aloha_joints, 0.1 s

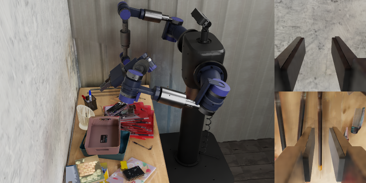R joints 15 79 86 104 -7 3 40, 366 -352 31, -4 -7 -100, -49 -87 8, 15. L joints -20 79 15 -108 -57 93 64, 552 65 389, 79 2 -61, -2 100 0, 28. Camera 492 1497 1333, -9 -82 -56, -99 10 0
[-0.353, 1.375, 0.270, -1.882, -0.996, 1.616, 1.118, 0.31, 0.257, 1.377, 1.496, 1.807, -0.118, 0.055, 0.699, 0.16]

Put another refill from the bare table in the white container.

[-0.350, 1.379, 0.271, -1.881, -0.998, 1.614, 1.122, 0.30, 0.251, 1.378, 1.497, 1.798, -0.119, 0.059, 0.698, 0.14]
